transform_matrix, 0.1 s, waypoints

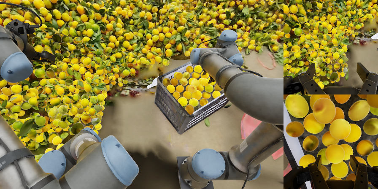R 511 -462 337, 0 0 -100, 96 28 0, 63. L 378 377 601, 47 -2 -88, 0 -100 2, 87. Camera -154 -26 1125, 57 -3 -82, -2 -100 2
right matrix: -0.281 0.960 -0.005 0.511 0.960 0.281 -0.001 -0.462 0.001 -0.005 -1.000 0.337; gripper: 0.063
left matrix: 0.883 0.000 0.470 0.378 0.010 -1.000 -0.019 0.377 0.470 0.022 -0.883 0.601; gripper: 0.087

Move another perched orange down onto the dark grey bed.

right matrix: -0.279 0.960 -0.005 0.511 0.960 0.279 -0.002 -0.462 0.000 -0.006 -1.000 0.315
left gripper: 0.088
